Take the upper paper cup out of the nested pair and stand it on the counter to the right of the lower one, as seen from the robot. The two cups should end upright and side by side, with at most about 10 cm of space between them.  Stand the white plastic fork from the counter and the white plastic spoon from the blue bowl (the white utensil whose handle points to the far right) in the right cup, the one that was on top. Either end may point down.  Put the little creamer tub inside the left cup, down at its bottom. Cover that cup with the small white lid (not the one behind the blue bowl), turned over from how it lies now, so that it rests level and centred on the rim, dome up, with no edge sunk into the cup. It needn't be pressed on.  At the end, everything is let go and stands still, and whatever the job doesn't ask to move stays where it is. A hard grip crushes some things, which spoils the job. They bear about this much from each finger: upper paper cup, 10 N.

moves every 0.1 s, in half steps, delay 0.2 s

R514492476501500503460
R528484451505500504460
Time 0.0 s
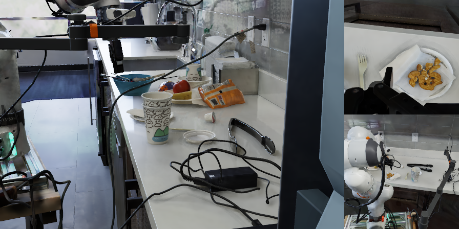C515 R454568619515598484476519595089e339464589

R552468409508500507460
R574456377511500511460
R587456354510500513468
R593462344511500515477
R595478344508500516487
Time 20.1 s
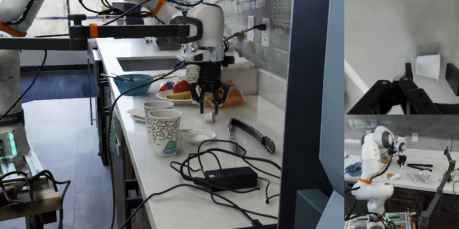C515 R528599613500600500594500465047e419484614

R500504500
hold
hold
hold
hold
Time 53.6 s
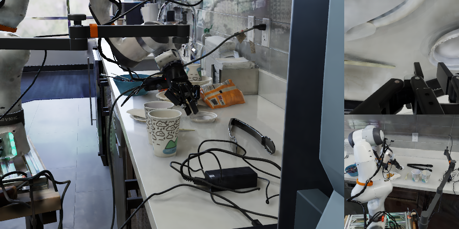C515 R514597608537574444582501557026e403474621

R511532509503494497500
R510532508
R507526509
R507522509
R509516510
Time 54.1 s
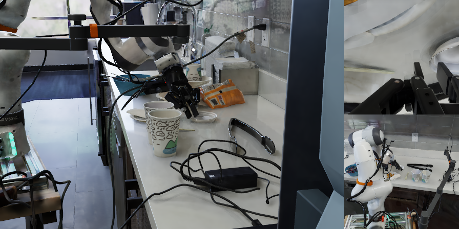C515 R515600608538574444582501557026e404475622

R509516510
R509514510
R509514510
R506514507
R505510504
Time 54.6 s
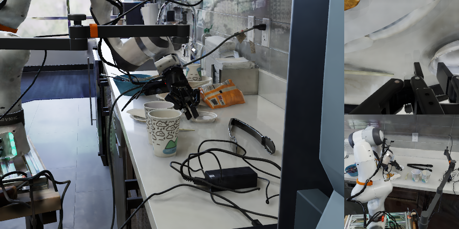C515 R515601608538574445582500558026e404476623

R504506502
hold
R504498502
R504496502
R502496501
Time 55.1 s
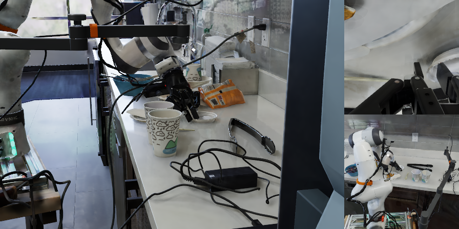C515 R515603609539575446581500559026e405476623

hold
hold
hold
R498500499499502502474
R498500499499502502474
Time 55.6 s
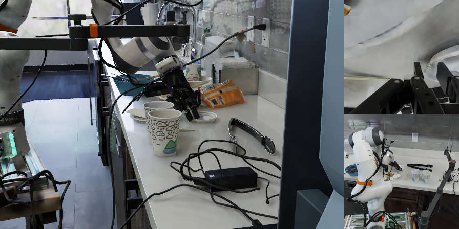C515 R516602609540575446581499559026e405476623

R498500499499502502477
R498500499499502502487
R496502498499502502491
R494504498499502502491
R494504498499502502492
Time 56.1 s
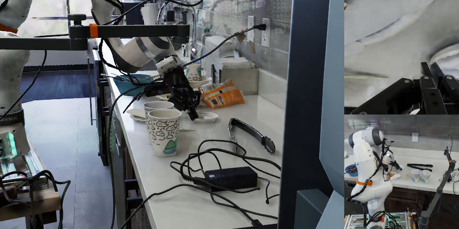C515 R516602609540574446581499559009e405476623

R494504498
R494504500
R496504500
R496504500
R496474500
R497442501
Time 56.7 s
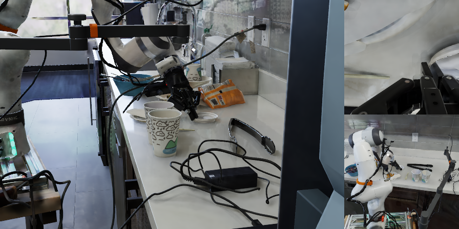C515 R516602609539574446581499558008e405476623

R498426506517508511492
R499416513536518519492
R500422515550526525493
R506430513559528526494
R508440512560530527495
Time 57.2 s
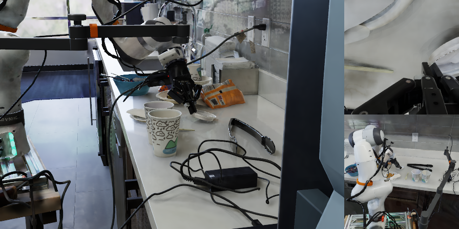C515 R515597610532579448585501553006e403474621

R512450513560530527500
R515456517559530526500
R518460518556532527496
R522466520556532527496
R529472520556534527496
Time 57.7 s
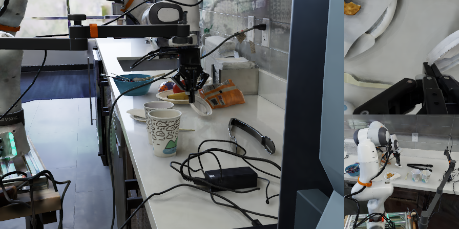C515 R513588614503599483595503531004e404472611

R534478518556534527496
R534482516554534526496
R537486515553536528496
R538488513553536528496
R538490513553536528496
